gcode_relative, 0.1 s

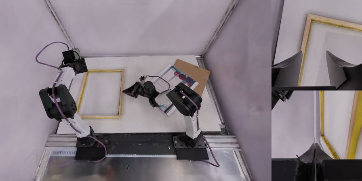R 315 108 114, 42 89 -18, -3 -18 -98, 1. L 471 423 163, 73 16 -66, 22 -98 0, 49. Camera -120 10 856, 51 3 -86, 1 -100 -3

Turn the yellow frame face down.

T1 G91 G1 X-0.5 Y3.2 Z-0.5 A0.1 B-0.1 C0.3 S0.0
T2 G91 G1 X0.0 Y0.0 Z0.0 A0.0 B0.0 C0.0 S50.3
